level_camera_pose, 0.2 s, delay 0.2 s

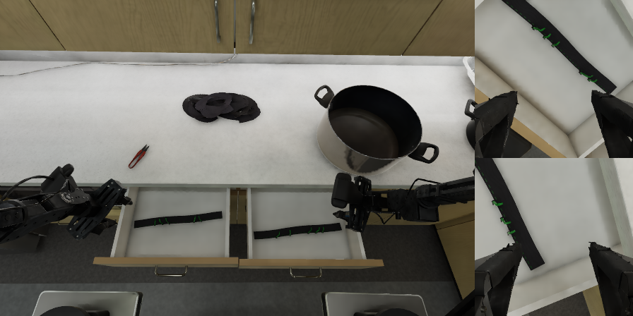R 324 726 217, -23 94 25, 32 -17 93, 55. L -309 645 171, 9 97 24, 62 -24 75, 60. Camera 766, 1 89 46, 100 -1 0
R581681304477594525532483593055 L423661293509597524562476575060

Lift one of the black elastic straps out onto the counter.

R585696301476596512513491599050 L421671296512598517544479587057
